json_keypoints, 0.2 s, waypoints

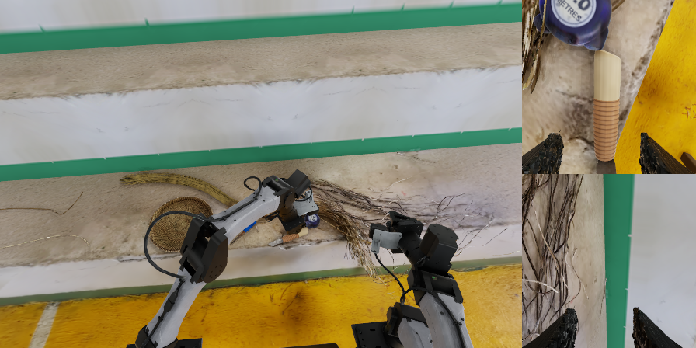R 273 -373 180, 94 -4 -34, 34 -2 94, 39. L 336 -90 80, 9 -27 -96, -94 -33 1, 51. Camera -112 31 846, 67 -3 -74, -7 -100 -3
{"right": {"points": [159.7, -368.5, 220.2, 262.6, -372.5, 152.0, 282.5, -373.4, 207.3]}, "left": {"points": [326.2, -57.5, 195.0, 303.1, -102.1, 80.4, 369.7, -78.6, 79.6]}}

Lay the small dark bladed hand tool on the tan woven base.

{"right": {"points": [159.7, -368.6, 220.3, 262.4, -372.5, 151.4, 282.8, -373.5, 208.0]}, "left": {"points": [326.3, -57.7, 194.8, 306.9, -101.1, 80.2, 366.3, -80.1, 79.6]}}
